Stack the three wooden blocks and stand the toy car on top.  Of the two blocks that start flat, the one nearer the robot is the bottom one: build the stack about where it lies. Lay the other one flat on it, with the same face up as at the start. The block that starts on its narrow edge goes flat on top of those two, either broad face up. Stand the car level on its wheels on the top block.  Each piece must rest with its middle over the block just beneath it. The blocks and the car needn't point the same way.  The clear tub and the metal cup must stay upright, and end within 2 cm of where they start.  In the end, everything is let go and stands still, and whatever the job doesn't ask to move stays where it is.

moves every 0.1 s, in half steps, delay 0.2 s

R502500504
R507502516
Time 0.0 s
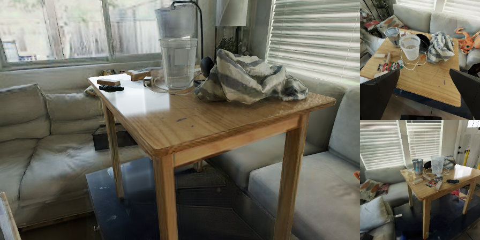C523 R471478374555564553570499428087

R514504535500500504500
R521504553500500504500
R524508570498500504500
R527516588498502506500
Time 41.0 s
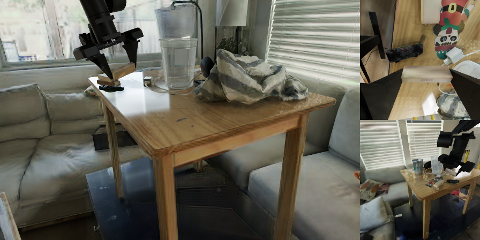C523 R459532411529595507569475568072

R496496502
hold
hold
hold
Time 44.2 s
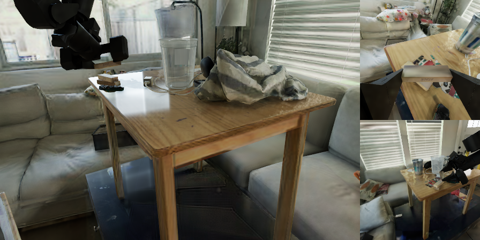C523 R445531429516553583598483492072

R494504506515500511490
R496502506510500507490
R496502504510500507490
R494506506512500509490
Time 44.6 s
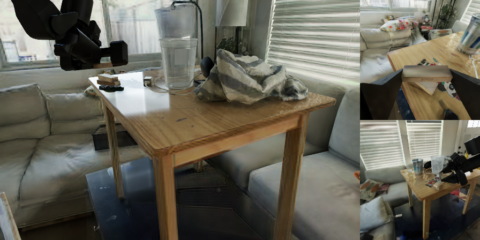C523 R444531430513545588599490490071

R494508506514500509490
R494504506514500509490
R498504504510500507490
R498502502506500504490
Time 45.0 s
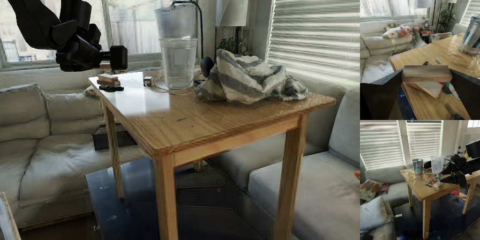C523 R443532431512540591599496489071

hold
hold
hold
hold
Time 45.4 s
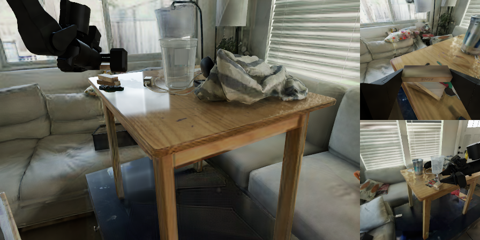C523 R442532431511535593599499489071

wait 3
R500506502
R502514502
R502516504502500500490
R502514504
R502512504
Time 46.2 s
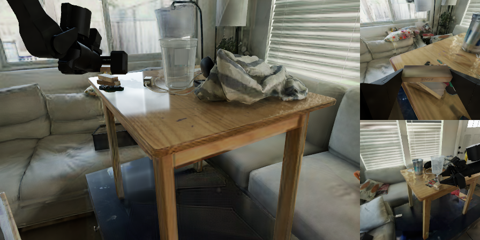C523 R442534432510536593599499489071

R502512504
R502508504
R502506502
hold
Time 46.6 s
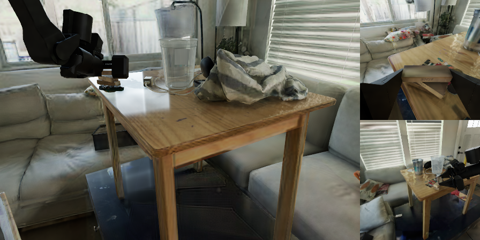C523 R442537432510535593599499489071

R500504500
R500502500500500502515
R502502500500500502515
R502500500500500500514
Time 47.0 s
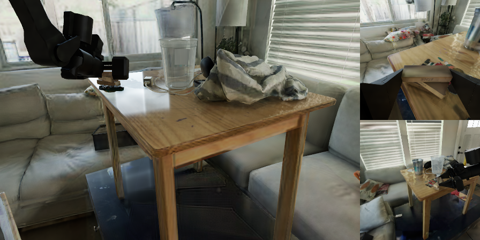C523 R442538432510535593599499489071

hold
hold
hold
hold
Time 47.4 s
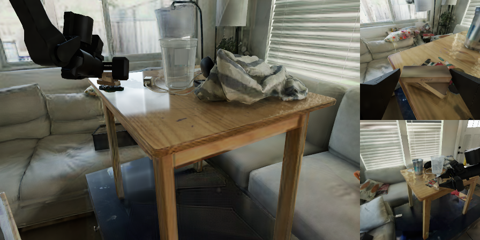C523 R442538433510535593599500489085

R500490500
R500482498
R498476494
R496472492
R496472492
R496482494
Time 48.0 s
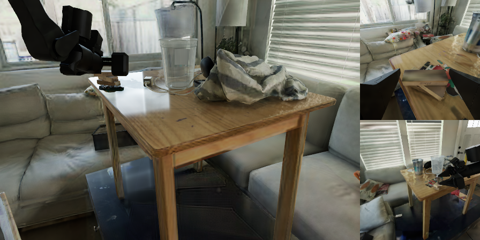C523 R442534432510535593599500489085

R498494496
R498502498
hold
hold
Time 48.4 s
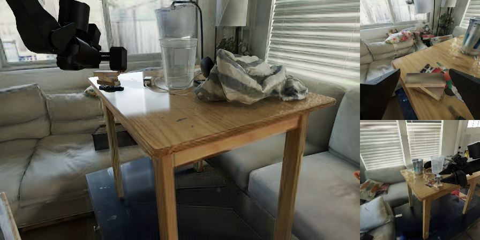C523 R442531431510535593599500489085

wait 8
R498500492488498493500
R499500480477496487500
R501502476469494482500
R505502476467494480500
R505504476467494482500
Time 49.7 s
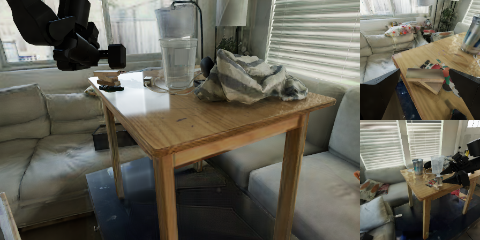C523 R441531429510542590600495491085

R505506476467492482500
R505508476467490482500
R505506478467488484500
R505508476465486484500
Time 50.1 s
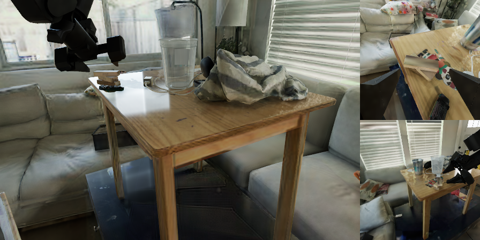C523 R442532424512562578598480501085

R507506476467486484500
R507506478467484486500
R507508478467484488500
R509508477467482488500
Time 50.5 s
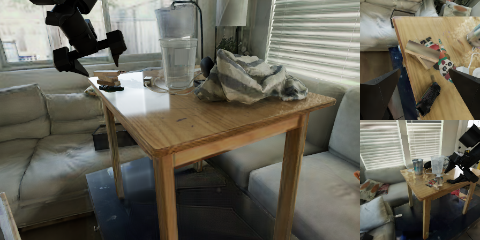C523 R444533419512577563594472517085

R507510476469480490500
R509510479468480492500
R509508481470482492500
R507504486480488495500
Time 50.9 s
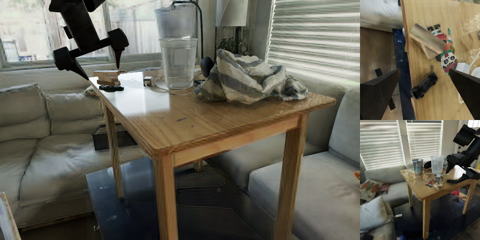C523 R445535415510588546589471536085

R507504488482488497500
R507506488480486497500
R507506486480486497500
R507506488482488497500
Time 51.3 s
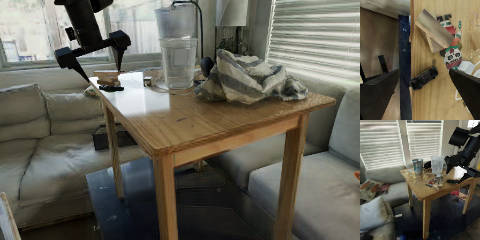C523 R446536412509594533584475548085

R507506490482488499500
R507504490484488499500
R507504490486490499500
R504502494490494497500
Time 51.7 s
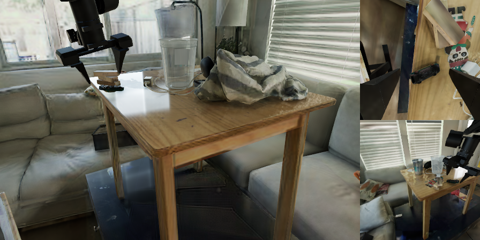C523 R447537410507597523579480558085

R506504496490492499500
R508504496488490499500
R508504496486488499500
R508504496486490499500
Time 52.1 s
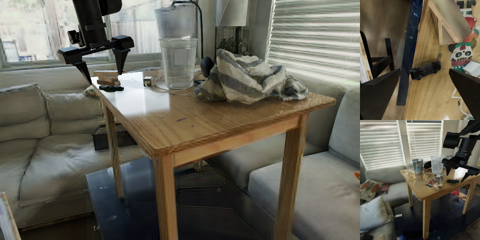C523 R448537408507599514575486565085

R504504496490492501500
R504502500490490501500
R506502504488488501500
R508500506486486501500
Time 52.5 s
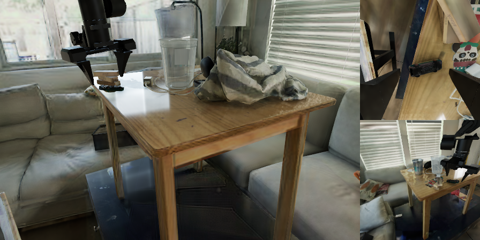C523 R449538408505600507570491571085

R504502506486486501500
R504502504492492500500
hold
hold
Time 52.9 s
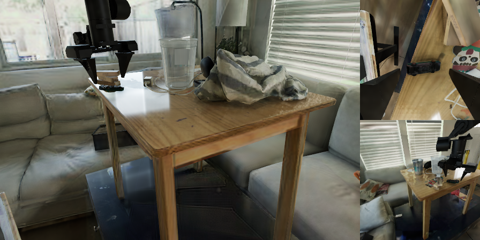C523 R450538409504600499564498577085

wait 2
R500508500
R500514500
R500520500
R502520498
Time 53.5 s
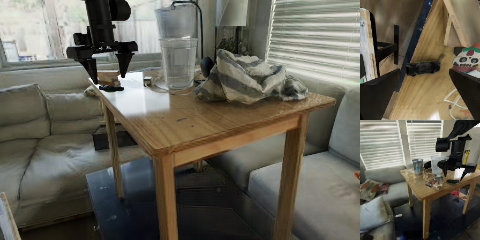C523 R451539409504600498563499578085

R500518498
R500516498
R500510500
R500510500
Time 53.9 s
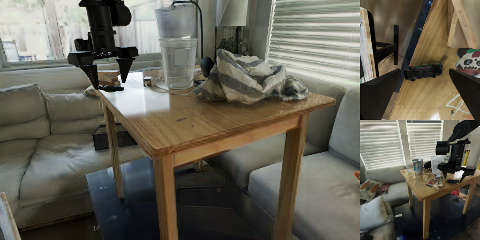C523 R451543409504600498563499577085

R500512500
R500510498
R500506498
R500506498
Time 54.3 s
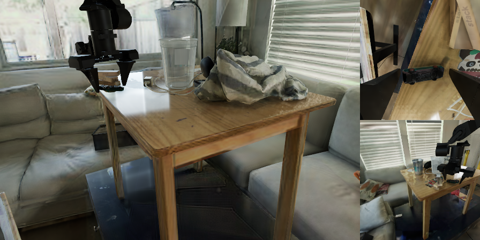C523 R451545409504600498563499577085

R500506500
hold
R500502500498500500460
R502500498498500500460
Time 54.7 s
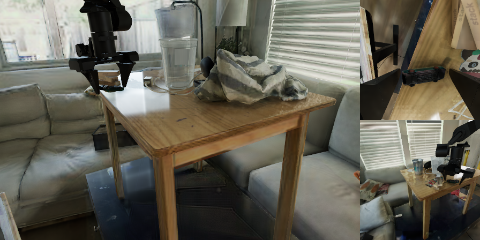C523 R451546409504600498563499577085

R500500500500500500460
R500502500500500500460
R500502500500500500460
R502500500500500500460
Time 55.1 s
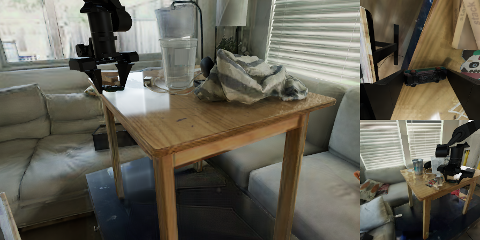C523 R451546409504600498563499577067

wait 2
R500490500
R500482498
R498478500
R498476500
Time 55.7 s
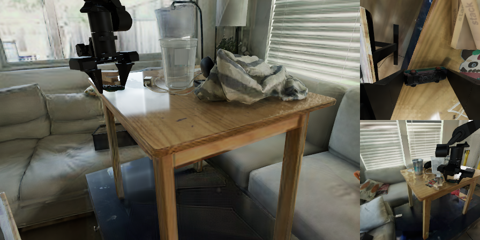C523 R451545409504600498563499577067

R498484500
R502492502
hold
hold
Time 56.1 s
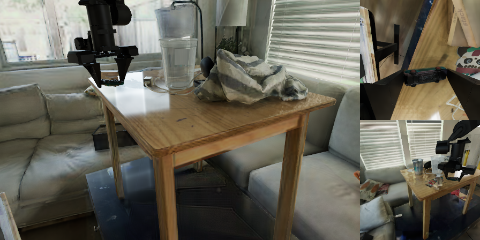C523 R451541409504600497563499577067

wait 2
R504500498502502500490
R521496487506514498490
R542494472514526499490
R563492458520540499490
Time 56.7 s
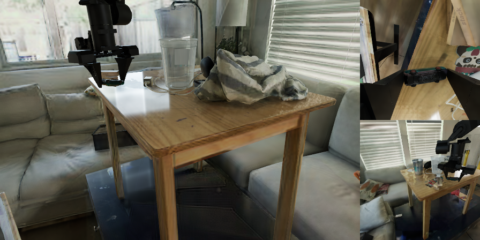C523 R451541409504600498563499577067

R574490442526550498490
R578490426530556496490
R579488413532560496490
R574488402534562496490
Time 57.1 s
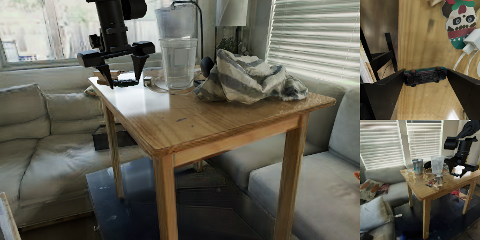C523 R464539399508599511583487554067

R566488398534562494490
R552492397535560492490
R540494400533554492490
R527494409529548492490
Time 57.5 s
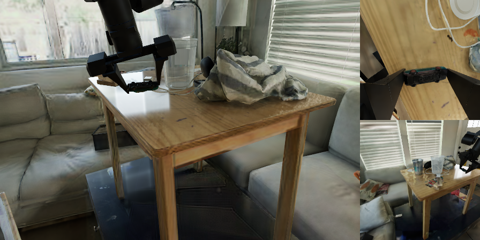C523 R479537379521594528597476509067

R518494425523540491490
R509498444516528493490
R504498466512516497490
R501500486506506498490
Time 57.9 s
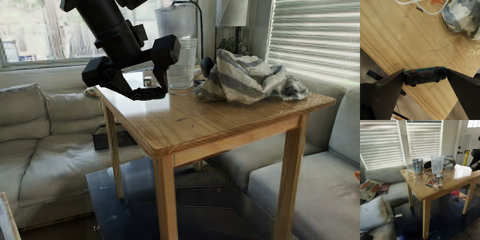C523 R484536363535587534593472477067

hold
hold
hold
hold
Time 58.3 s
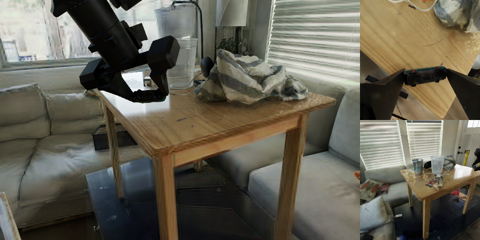C523 R484536359539585536591472469067

R500504502510506497490
R502506502520514493490
R500510502527516492490
R500508500527516492490
R500508502529514492490
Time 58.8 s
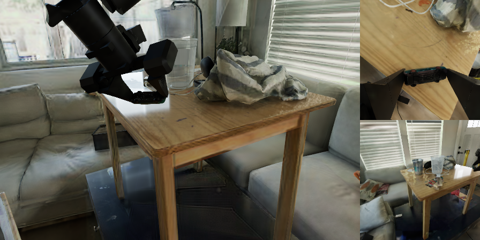C523 R484537360544580541588472461067

R502508500529514492490
R502504500518508495490
R500504500518508495490
R500506500522510493490
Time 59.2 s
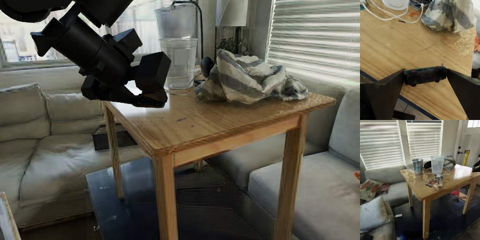C523 R485538360552569549582475448067

R500506500518508495490
R502504500518506495490
R500508500522506493490
R498508500520506495490
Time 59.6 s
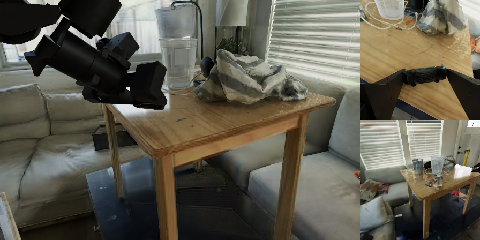C523 R485539360559560555577480440067

R500506502520506495490
R500508500522506493490
R500506500520504495490
R500500500510502499490
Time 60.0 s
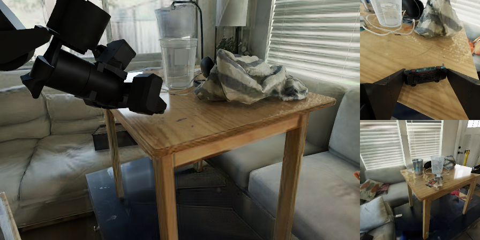C523 R485540360563549560573486434067

hold
hold
hold
hold
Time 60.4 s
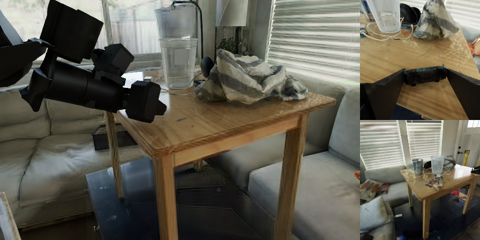C523 R485541360565544562572490431067

R498506502500498500490
R498512500
R498514500
R500512498
R500508500
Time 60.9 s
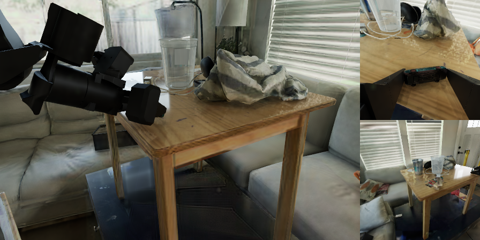C523 R485542360565544563573490432067

R500508500
R500506500
R500504500
R498502500498500498520
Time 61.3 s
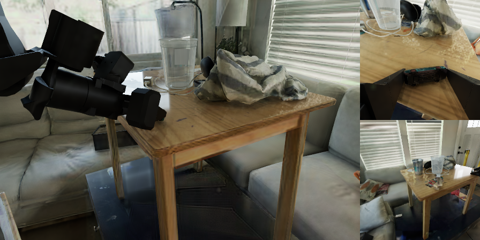C523 R485544360565544562572490432067

R500502498498500498520
R500500500500500500519
hold
hold
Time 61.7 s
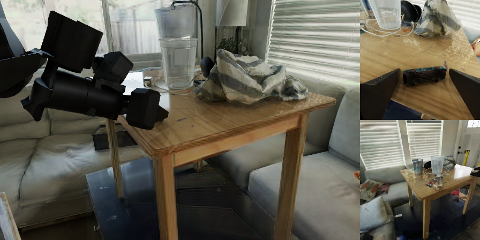C523 R485544360565543562572489432086

hold
hold
R498492500
R498484498
R494478496
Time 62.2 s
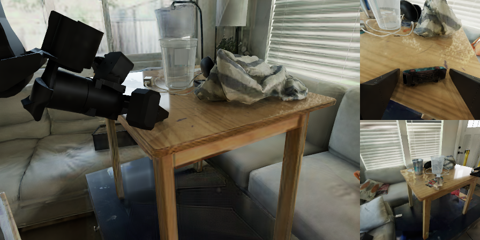C523 R485543360565543562572489432086

R492472496
R492472496
R496482498
R498492498
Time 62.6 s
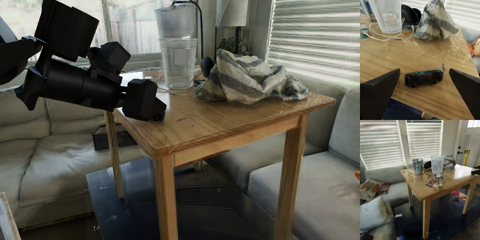C523 R484539359565543562572489432086

hold
hold
hold
hold
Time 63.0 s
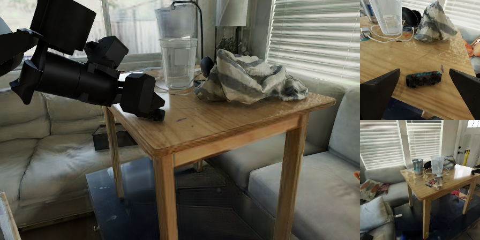C523 R483537359565543562572489432086

R500502500491502512500
R502502500485502523500
R500504502478502529500
R500504498476504529500
R498502500476504529500
R498506498476504529500
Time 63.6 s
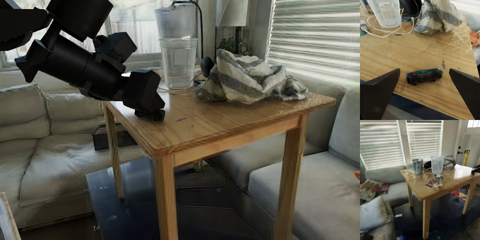C523 R483538359559557557573493432086

R500504500476500529500
R500504500474500529500
R498506500474500527500
R498506500472500526500
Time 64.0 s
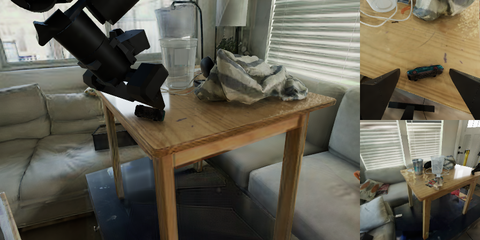C523 R483539359547576545573496432086

R498506500472498526500
R498504500472496526500
R498504498473496524500
R498504498471496524500
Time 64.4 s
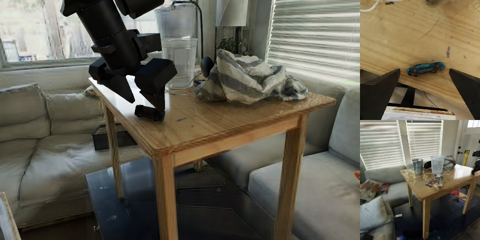C523 R482540358528592527575497433086

R498504498471494522500
R498504498473494522500
R498504498471492522500
R498504500471492522500
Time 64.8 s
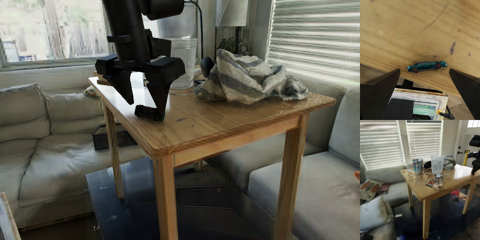C523 R482541358513598511577497436086

R496502498471492522500
R496502496471492522500
R496502496469490524500
R496500496469488524500
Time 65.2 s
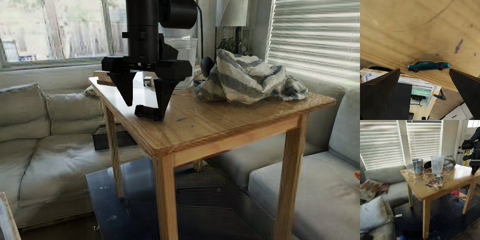C523 R481542358496599489581497442086

R498502498471488520500
R498502498471488520500
R498500500483494513500
R500498500496498504500
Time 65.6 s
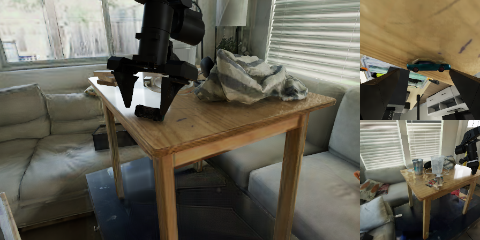C523 R481542357484594470585498448086

hold
hold
hold
hold
